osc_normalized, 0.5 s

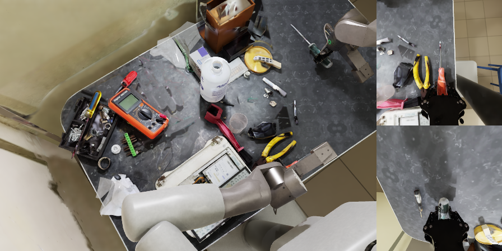R 448 -458 35, 11 -20 -97, -4 98 -20, 31. L 196 -107 49, 1 -41 -91, -100 -1 -1, 25. Camera 261 194 985, 23 -13 -97, -53 -85 -1

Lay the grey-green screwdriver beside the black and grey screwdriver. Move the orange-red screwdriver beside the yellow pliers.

[0.000, -0.001, -0.064, -0.003, 0.002, 0.000, 0.69, 0.002, 0.001, -0.094, 0.000, 0.000, 0.000, 0.80]
